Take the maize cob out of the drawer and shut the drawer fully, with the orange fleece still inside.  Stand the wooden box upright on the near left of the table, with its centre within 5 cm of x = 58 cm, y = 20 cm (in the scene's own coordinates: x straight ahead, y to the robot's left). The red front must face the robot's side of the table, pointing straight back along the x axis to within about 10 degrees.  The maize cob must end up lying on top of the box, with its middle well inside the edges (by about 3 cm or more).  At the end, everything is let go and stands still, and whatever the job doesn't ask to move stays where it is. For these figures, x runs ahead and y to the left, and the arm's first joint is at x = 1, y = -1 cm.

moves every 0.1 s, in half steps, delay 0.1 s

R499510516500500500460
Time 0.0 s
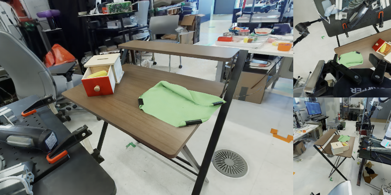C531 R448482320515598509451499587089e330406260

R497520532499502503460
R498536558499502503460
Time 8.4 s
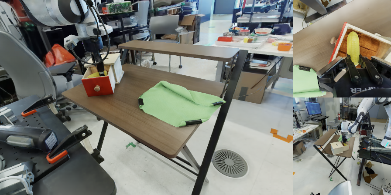C531 R445566418500600500458500591024e409421340

R498484496500500500476
R498468496
R499430498
R498394496
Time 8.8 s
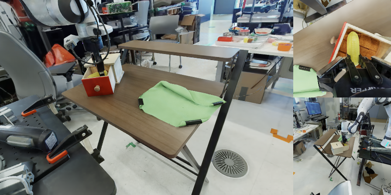C531 R445565419500600500458500591024e408421340

R494378516498488501490
R488376530497476504490
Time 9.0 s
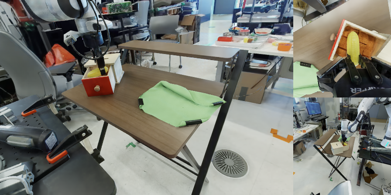C531 R447560420502600501457500590024e407419338

R483408554495464504490
R486444569496454506490
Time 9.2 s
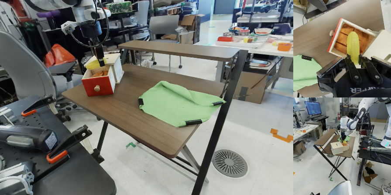C531 R446551424503600502453500588024e405416336

R488474550496464506490
R493494556494462507490
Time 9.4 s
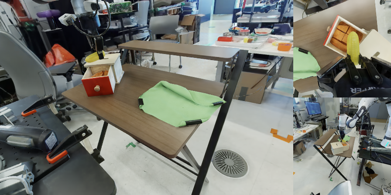C531 R445546429503600502444500583024e405415336

R496504568494458505490
R498504556495464504490
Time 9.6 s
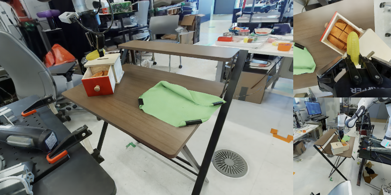C531 R445545433502600502438500578024e405417338

R496504568495462504490
R497502570495460504490
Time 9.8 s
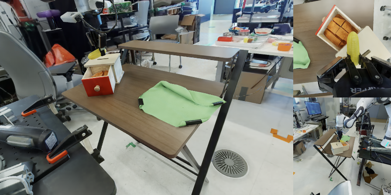C531 R445546438502600502431500573024e406420341

R497498561495464504490
R498504558495468504490
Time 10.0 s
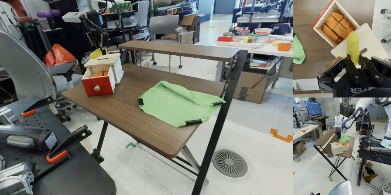C531 R445546443502600502425500567024e407423343

R499510549495470503490
R499512545495472503490
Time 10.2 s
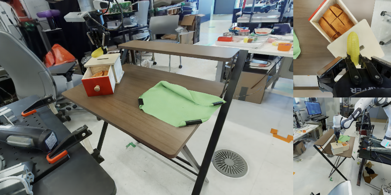C531 R445547447502600502421500561024e408427345

R498512538495474504490
R497506530495480504490
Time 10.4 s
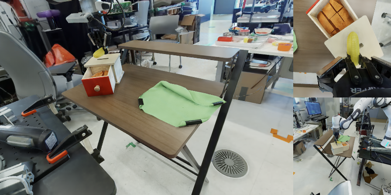C531 R445548450502600501418501557024e408430347

R498506519497484504490
R499508512497488504490
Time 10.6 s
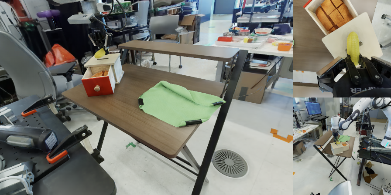C531 R445549452502600501416501554024e408432349

R498510505497490504490
R495512504497492504490
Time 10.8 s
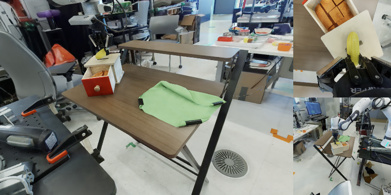C531 R445550453502600501415501553024e409434349

R495512503497492504490
R495508504497492504490
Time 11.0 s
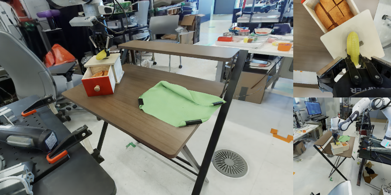C531 R445552453502600501415501553025e409435350

R495502504497492504490
R497498504497494504490
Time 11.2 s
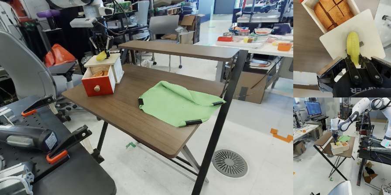C531 R445553453501600501415501552025e409435350

R496498500497494504490
R496498500497494504490
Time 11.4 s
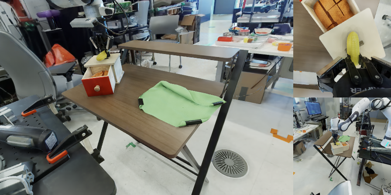C531 R445553453501600501415501552025e409436350

R495498498497494504490
R495498498497494504490
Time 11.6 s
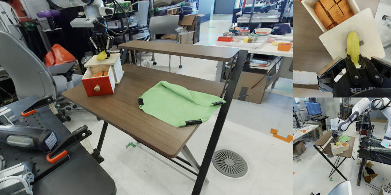C531 R445553454501600501414501552025e409436350

R495498498
R496498500
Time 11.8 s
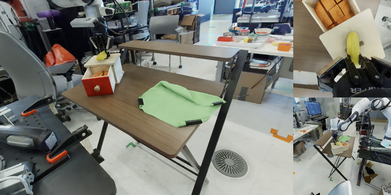C531 R445553453501600500413501550025e409436350

R497496499
hold
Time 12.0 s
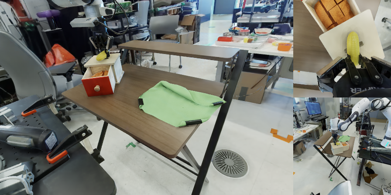C531 R444553453501600500413501549025e409436351

hold
hold
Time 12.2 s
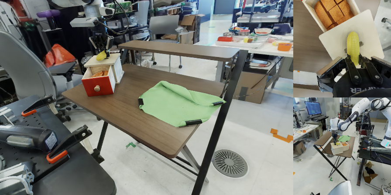C531 R444553453500600500413500549025e409436351

hold
hold
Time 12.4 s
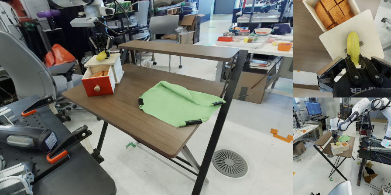C531 R445553453500600500413500549025e410436350

hold
hold
R497498499500500500524
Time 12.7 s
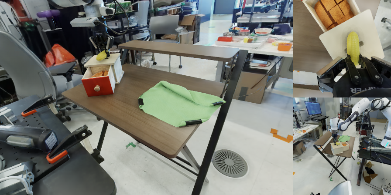C531 R445553453500600500413500549025e410436350

R499498498500500500524
R499498498500500500524
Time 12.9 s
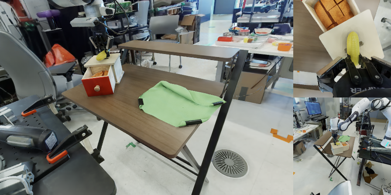C531 R444553453500600500413500550028e410436350

R499498498500500500516
R499480498500500500507
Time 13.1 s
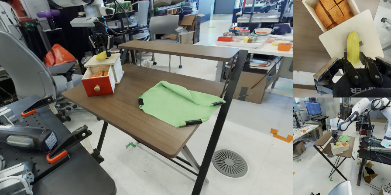C531 R444553453500600500413500550045e410436350

R499462498
R500436480504494498500
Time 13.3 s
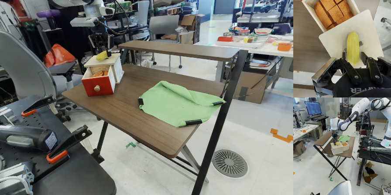C531 R444552454500600500413500550049e410436350

R500416458506488499500
R498436426511480499500
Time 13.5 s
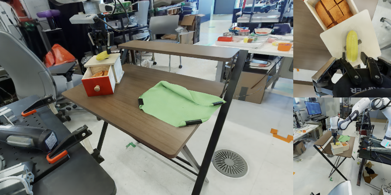C531 R445548454500600501412499548049e409434349

R495464399514474498500
R491490392517474499500
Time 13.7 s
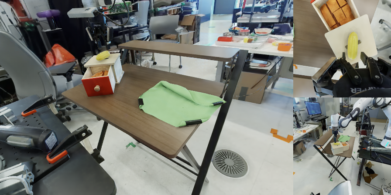C531 R445543451499600504410498544049e410429345

R487508382519472498500
R484512380521470497500
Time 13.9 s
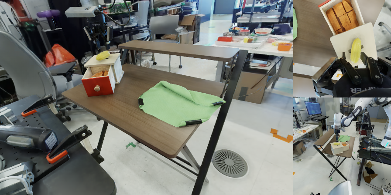C531 R446542444499600507407496537049e411423340

R482508387521470497500
R482504387521470497500
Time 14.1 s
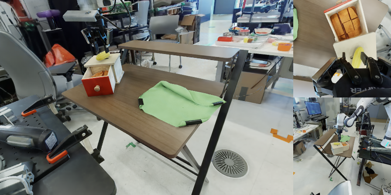C531 R446544437497599512405494529049e412419334

R484500386522470496500
R485498392520472495500
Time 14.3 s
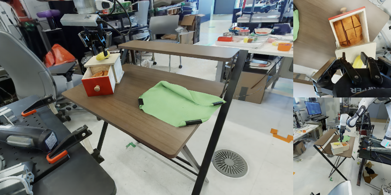C531 R445545430496599516403492522049e413415329

R487500391520472495500
R487504391522472494500
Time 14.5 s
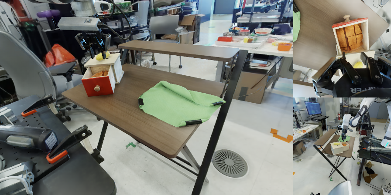C531 R445546423494598520401491514049e414412324

R489504397522474494500
R491516405516480492500
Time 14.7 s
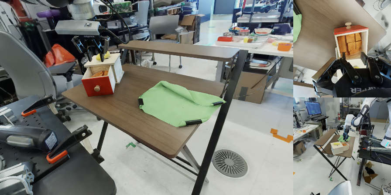C531 R444547416492597525401490506049e415410318

R493522419512486492500
R491522438508492494500
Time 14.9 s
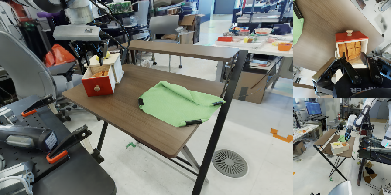C531 R444549409491596527400490500049e417409314

R490518454508494494500
R493514466506496495500
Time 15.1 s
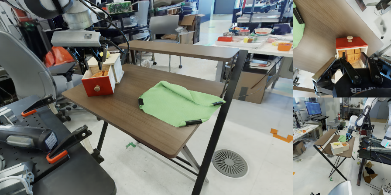C531 R444551404491596528400491498049e418409311

R494508478506498495500
R497508484506500495500
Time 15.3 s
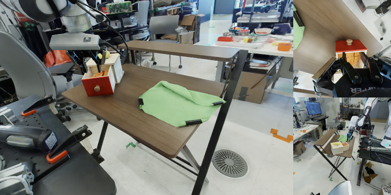C531 R443552402490595528400491496049e418409310

R499508487506500495500
R499510487505500497500
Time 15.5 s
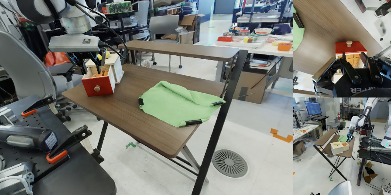C531 R443553401491595528400491496049e418409310

R500514487505500497500
R500516487505502497500
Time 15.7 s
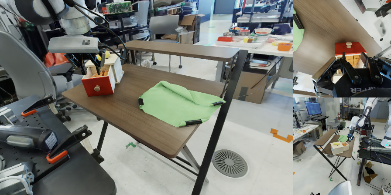C531 R443553399490595528400491496049e418409310

R499516489506502495500
R500514491506500495500
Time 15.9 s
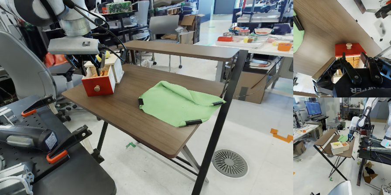C531 R443554399490595528400491496049e419409310

R500510496505500496500
R501506497505500496500
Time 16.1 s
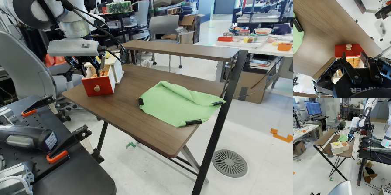C531 R443555398490595529400491496049e419410309

R504504498505500496500
R504504498505500496500
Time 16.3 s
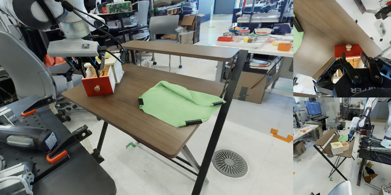C531 R443555398490595529400491496049e419410309

R504504498505500496500
R502504499
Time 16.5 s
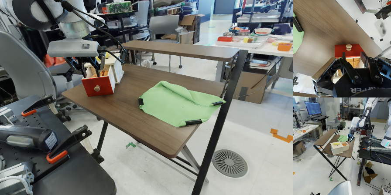C531 R443555398491595529400492496049e419410309

R502504499
hold
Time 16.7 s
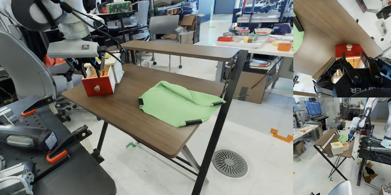C531 R443555398492595530400493496049e420410309

hold
hold
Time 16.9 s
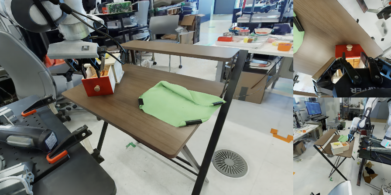C531 R443556398492595531400493495049e420410309

hold
hold
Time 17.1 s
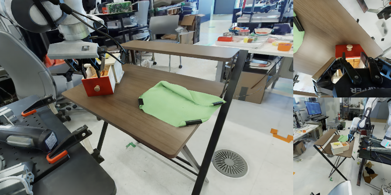C531 R443556398492595531400493495049e420410310

R499512503
R498524505
R495546513500504500500
R491558519
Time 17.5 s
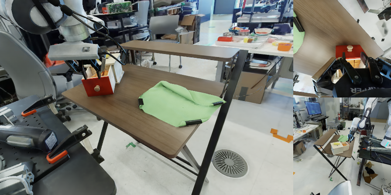C531 R443557397492595531400494495049e421411310

R491554524
R495548527
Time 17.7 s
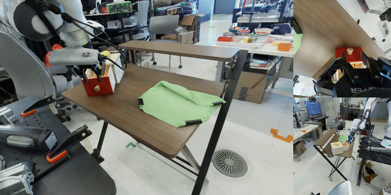C531 R442561397493595531400494495049e422413313

R502540528
R506534526
